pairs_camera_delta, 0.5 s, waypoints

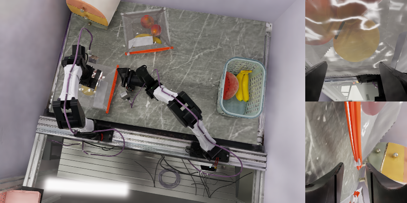R -171 -156 1383, -90 -15 40, -36 -26 -90, 36. L -340 -81 1319, -1 20 98, 95 32 -6, 83. Camera 1371, 0 -20 -98

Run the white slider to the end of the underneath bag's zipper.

R: position x=-2 y=+0 z=+2 rotation rx=-0.2 ry=+0.0 rz=+0.1 grip=-12 | L: position x=+3 y=-8 z=+16 rotation rx=+3.0 ry=+1.5 rz=-1.7 grip=+1
